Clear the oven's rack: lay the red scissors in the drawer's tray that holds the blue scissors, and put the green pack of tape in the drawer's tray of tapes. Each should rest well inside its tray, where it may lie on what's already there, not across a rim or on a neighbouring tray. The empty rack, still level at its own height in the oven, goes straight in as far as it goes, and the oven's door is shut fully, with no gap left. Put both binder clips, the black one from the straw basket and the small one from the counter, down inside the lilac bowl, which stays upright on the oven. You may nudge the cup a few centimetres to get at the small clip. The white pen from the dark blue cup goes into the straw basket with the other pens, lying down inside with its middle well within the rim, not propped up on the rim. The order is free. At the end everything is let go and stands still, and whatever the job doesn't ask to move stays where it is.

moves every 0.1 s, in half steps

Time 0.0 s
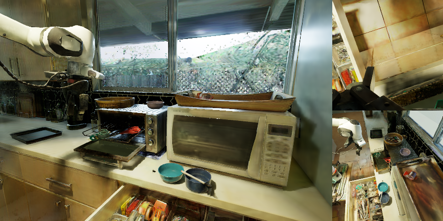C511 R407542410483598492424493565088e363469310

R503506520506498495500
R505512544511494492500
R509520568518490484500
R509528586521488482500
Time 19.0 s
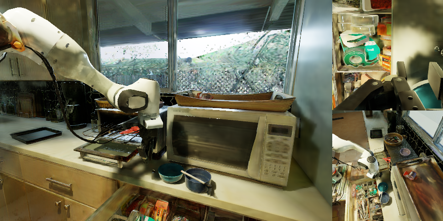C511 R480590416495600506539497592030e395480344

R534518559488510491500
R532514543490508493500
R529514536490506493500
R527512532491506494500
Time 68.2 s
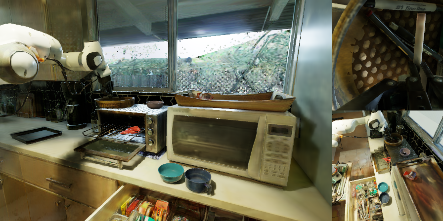C511 R410531516508589545518454587007e380492370

R504536525497506500493
R503530520497506500493
R504526522499506498493
R502526523499506498493
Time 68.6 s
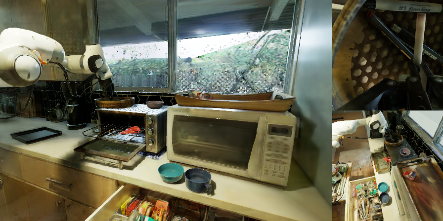C511 R411534518508589544518455587007e381493372

R502526523499506498493
R504526525500506497493
R504526525500506497493
R504524522500506497493
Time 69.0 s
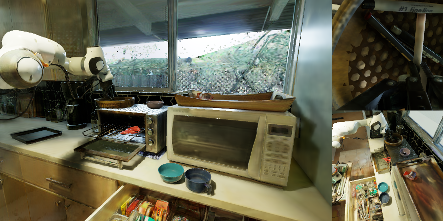C511 R411537519508589544518455587007e381495373

R502518519500506497493
R502514516500506497493
R501510514499506498493
R502508513499506498493
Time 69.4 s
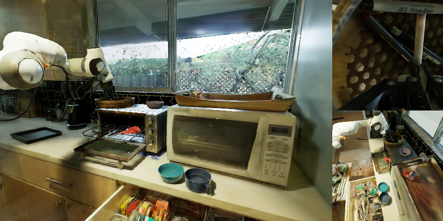C511 R411538520508589545518455587007e381495373

R501510512499506498519
R501510512499506498519
R500512510498506497519
R500508507498504497516
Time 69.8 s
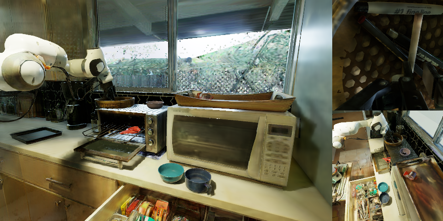C511 R411539521509589545519454587022e381497375

R501504502499502498508
hold
R504498495
R502496493
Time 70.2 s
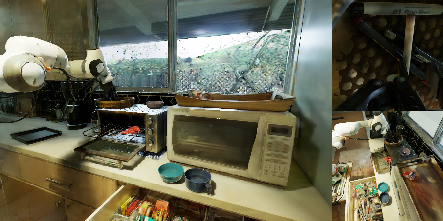C511 R411539522511589544520454587027e380498376

R501498494
R498500494
R498500497
R498500497
R498500497
R498500497
R498500497
R498500497
R498500497
R498500497
R498500497
R498500497
R498500497
R498500497
R498500497
R498500497
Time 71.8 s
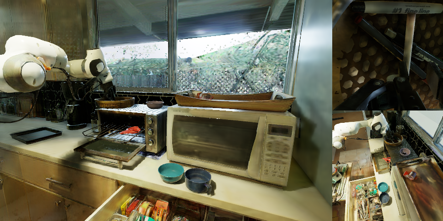C511 R411539521510589544520455587027e380497375

hold
hold
hold
hold
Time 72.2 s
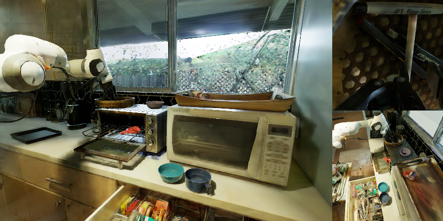C511 R411539521510589544520455587027e380497375

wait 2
R498480491
R497460482
R492426456499498498500
R490402433496496498500
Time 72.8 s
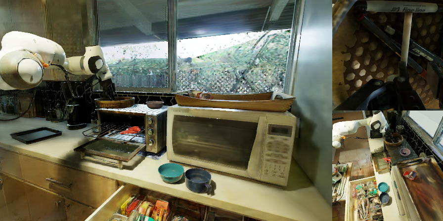C511 R411533519510589544519454587027e380494372

R493414410494490495514
R498438397491484494514
R506466391490478493512
R506492415491484494500
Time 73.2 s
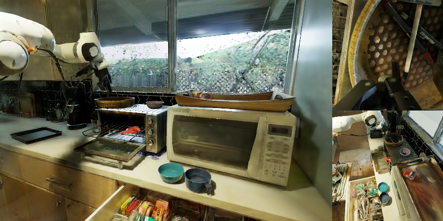C511 R410521506510590543510457589040e378485362

R508504414490482493514
R507512412488478491514
R508512404487474490512
R508506421491480492500
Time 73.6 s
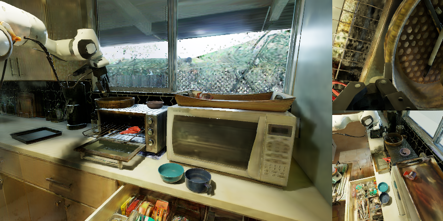C511 R412522494509592538499462592054e377479353

R510502417491478492514
R510502413491476492514
R511504404490474490512
R510502423491480492500
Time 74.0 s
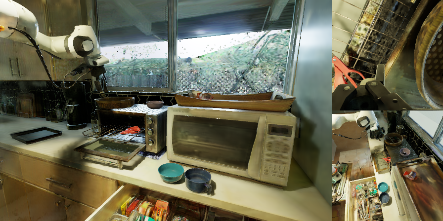C511 R413523482509593535486467593068e376475344

R513508420491478492511
R517516420490474490511
R522520419489472488509
R531534422488468487508
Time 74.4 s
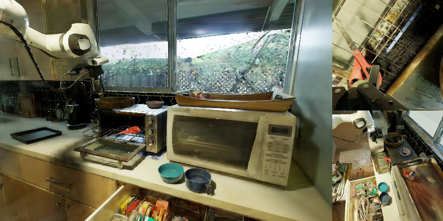C511 R415525470509595530472473592080e374472335

R539544426486466485507
R540544440489470486506
R546554458489472486500
R552562473491470484500
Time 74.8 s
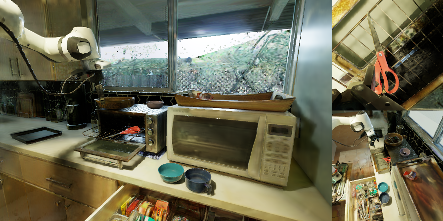C511 R418534460509597524456482588087e373470330

R558568484492470483500
R561570494494472482500
R560564503494476482500
R556554511495480484500
